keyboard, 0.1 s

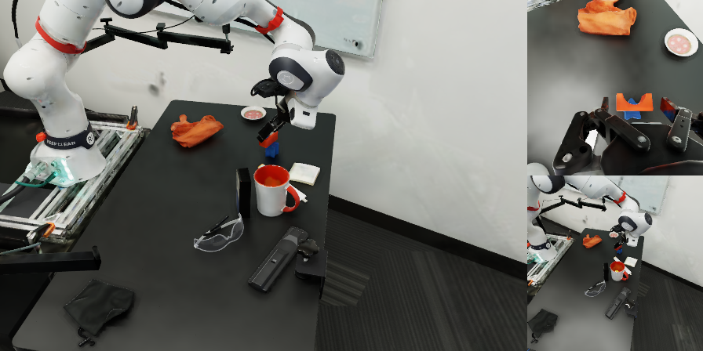R 13 746 1123, -47 82 34, 59 1 80, 88. Camera 819, 0 63 78, 100 0 0

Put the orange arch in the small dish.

> a1 f2
